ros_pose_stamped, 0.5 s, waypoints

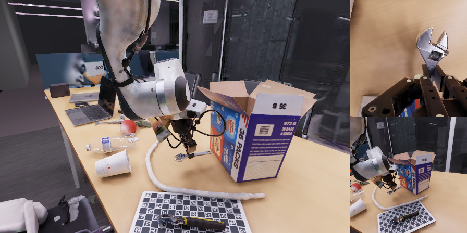R 543 237 64, 23 -6 -97, 29 96 1, 15. Camera 166 -208 454, 53 76 -38, 82 -57 0
pose: {position: {x: 0.5430, y: 0.2375, z: 0.0640}, orientation: {x: 0.148, y: 0.982, z: -0.014, w: 0.120}}
gripper: {position: 0.0146}

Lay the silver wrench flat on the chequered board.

pose: {position: {x: 0.4358, y: 0.1134, z: 0.0682}, orientation: {x: 0.295, y: 0.948, z: -0.058, w: 0.106}}
gripper: {position: 0.0000}
